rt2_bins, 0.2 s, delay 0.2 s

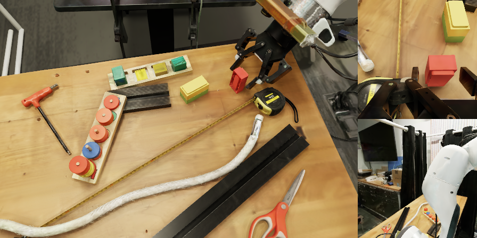R 468 246 40, 37 -60 -71, -85 -53 0, 56. Camera 869 92 601, -46 0 -89, 0 100 0

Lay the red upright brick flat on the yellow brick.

0 129 128 127 128 128 128 204
